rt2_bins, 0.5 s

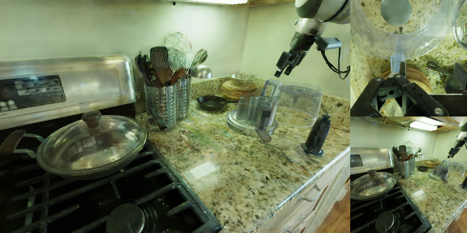R 632 -250 188, 28 3 -96, -6 100 2, 70. Camera 199 506 366, 78 -42 -45, -48 -88 -1

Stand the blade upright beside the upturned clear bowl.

0 30 188 130 126 158 128 52
